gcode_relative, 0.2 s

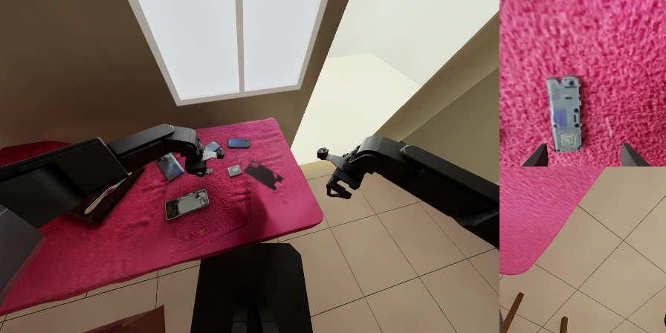R 436 -273 112, 0 0 -100, 79 -61 0, 99. L 526 214 38, -3 0 -100, -99 -15 3, 46. Base. Camera 220 24 563, 53 -1 -85, 0 -100 1

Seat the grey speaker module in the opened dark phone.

T2 G91 G1 X2.2 Y-0.3 Z0.6 A0.0 B-0.1 C0.2 S47.0
